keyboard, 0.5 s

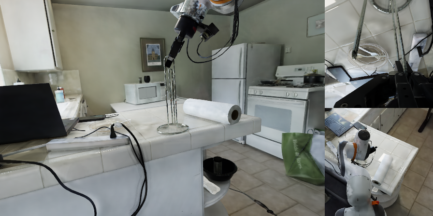R 25 -34 670, -50 87 2, -3 0 -100, 5. Camera 539, -1 19 98, 100 7 0

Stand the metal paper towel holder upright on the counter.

> d21 r53 w23 x5
